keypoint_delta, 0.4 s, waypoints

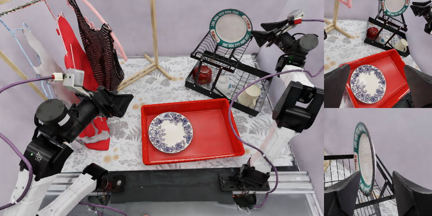R 403 503 694, -61 -24 75, 79 -16 59, 55. L -147 459 329, 51 6 86, 78 -45 -43, 91. Camera 850, -2 86 52, 100 3 0

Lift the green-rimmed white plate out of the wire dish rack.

R468517536521498516481508486 L500500500500500500500500500
